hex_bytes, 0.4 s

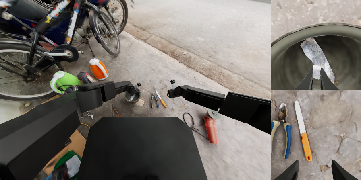R 305 602 290, -4 97 25, 98 -1 19, 49. L -33 692 347, 13 99 9, 58 0 -82, 11. Base. Camera 752, -1 87 49, 100 1 0

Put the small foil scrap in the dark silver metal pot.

8008008008008008007F97D780D8AF8087F27F5EF0800800800
